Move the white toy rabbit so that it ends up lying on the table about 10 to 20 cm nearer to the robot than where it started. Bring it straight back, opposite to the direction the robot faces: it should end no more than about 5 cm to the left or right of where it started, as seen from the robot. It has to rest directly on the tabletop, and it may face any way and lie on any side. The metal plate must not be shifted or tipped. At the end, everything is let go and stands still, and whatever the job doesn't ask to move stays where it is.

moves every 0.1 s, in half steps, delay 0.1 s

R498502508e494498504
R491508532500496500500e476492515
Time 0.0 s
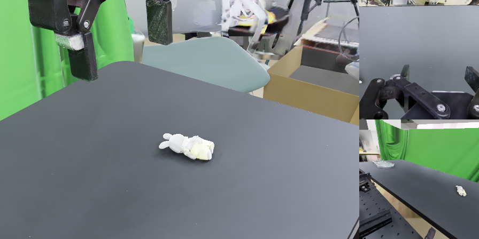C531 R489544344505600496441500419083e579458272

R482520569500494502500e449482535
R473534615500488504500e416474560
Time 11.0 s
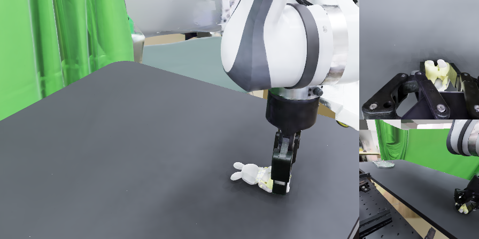C531 R542627414500600500468500405037e552473342

R498494498
R498494498
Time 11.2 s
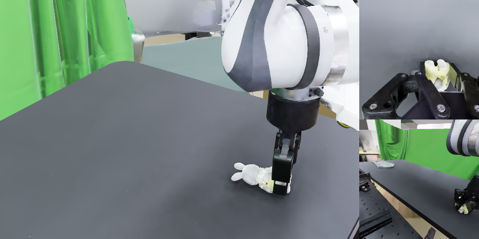C531 R542627414500600500468500405037e552473342

R498494498
R498496498
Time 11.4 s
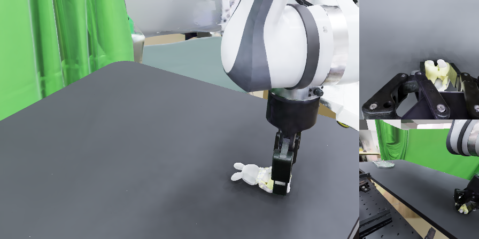C531 R542627414500600500469500405037e552473342

hold
hold
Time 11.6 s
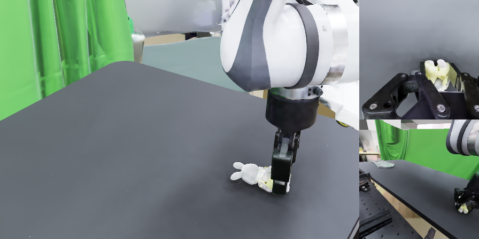C531 R541627414500600500469500405037e552473342

hold
R500498500498500500540
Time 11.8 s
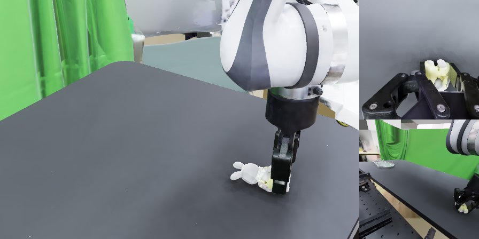C531 R541626414500600500469500405037e552473342

R500498500498500500540
R500494500498500500540
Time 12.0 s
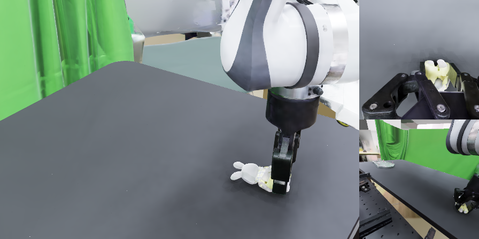C531 R541626414500600501469500405041e552473341

R500488500498500500539
R500460498498500500530
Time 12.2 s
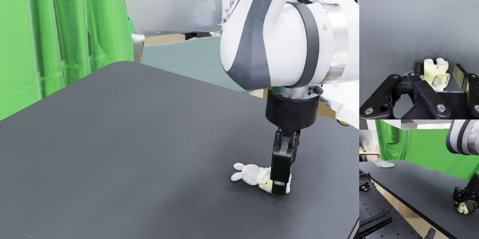C531 R541626414500600501469501405058e552472341

R500430498498500500521
R500390494498500498512
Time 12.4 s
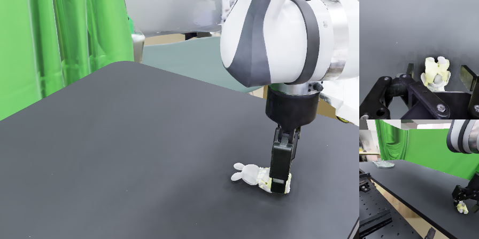C531 R541624415500600501469501405075e552471340

R502358492
R502386488
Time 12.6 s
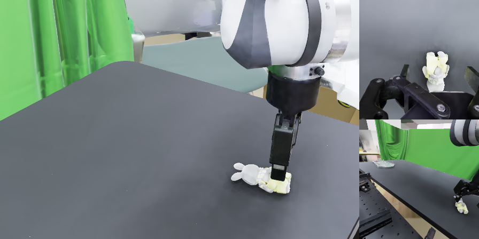C531 R541617416500600502469501405083e553468335

R504426484
R505472482
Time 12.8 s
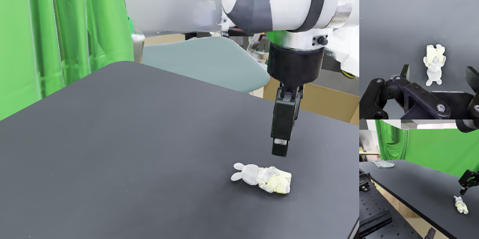C531 R541607416499600502469502405083e554464329

R508500484494502498500
R508510490494502498500
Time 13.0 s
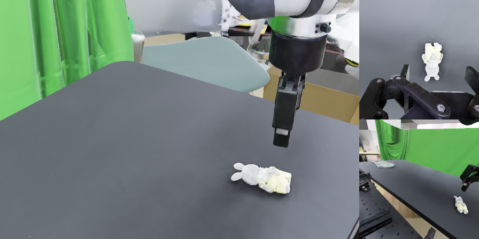C531 R541604415499600503469502405083e554462326

R506508494494502498500
R504506500
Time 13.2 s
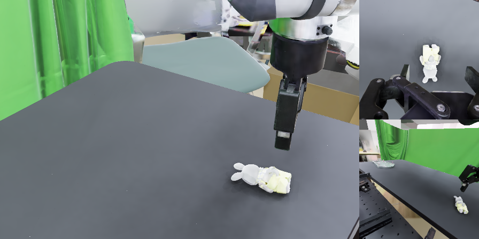C531 R541605414499600501469501405083e554462326

R502504504
R500502506
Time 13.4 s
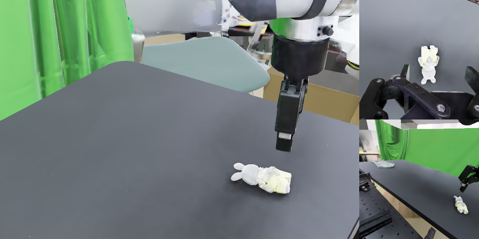C531 R541605413500600500469500405083e554462326

R500502508
R500502508
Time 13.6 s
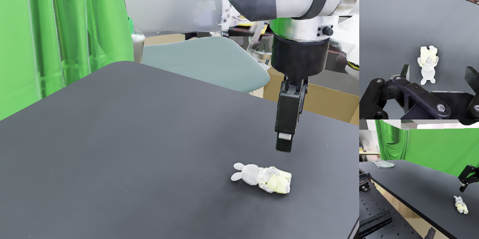C531 R541605413500600500468500405083e554462326

R500502508
R502502506
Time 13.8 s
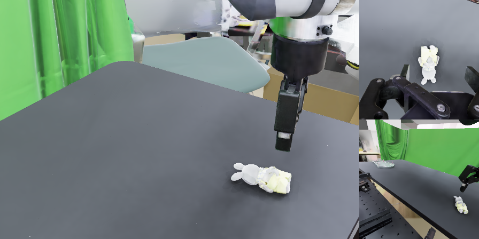C531 R541605413500600500468500405083e554463326

hold
hold
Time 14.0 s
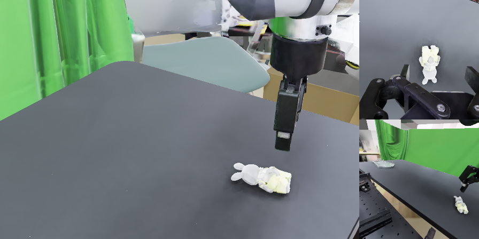C531 R541605414500600500468500405083e554463327

hold
hold
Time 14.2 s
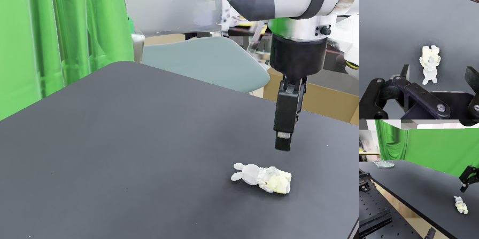C531 R541605414500600500468500405083e554463327

hold
hold
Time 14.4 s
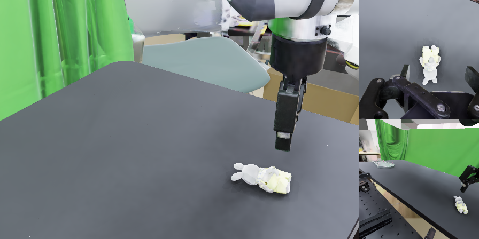C531 R541605414500600500468500405083e554463327

hold
hold
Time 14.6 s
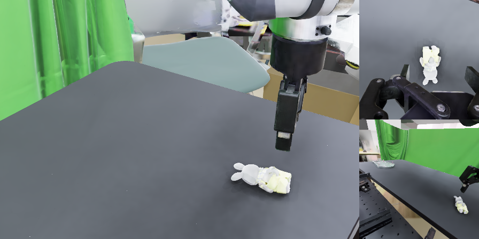C531 R542605414500600500468500405083e554463327

hold
hold
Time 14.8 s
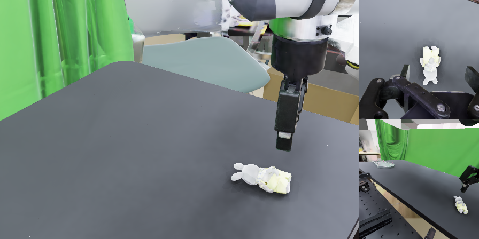C531 R542605414500600500468500405083e554463327

hold
hold
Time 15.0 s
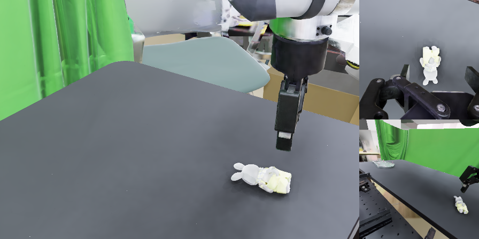C531 R542605414500600500468500405083e554463327

hold
hold
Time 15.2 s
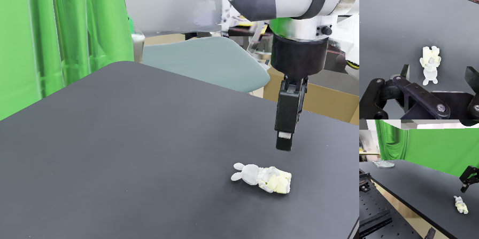C531 R542605414500600500468500405083e554463327

hold
hold
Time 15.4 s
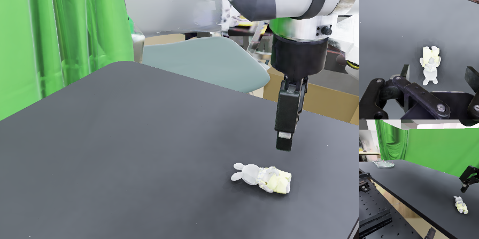C531 R542605414500600500468500405083e554463327

done
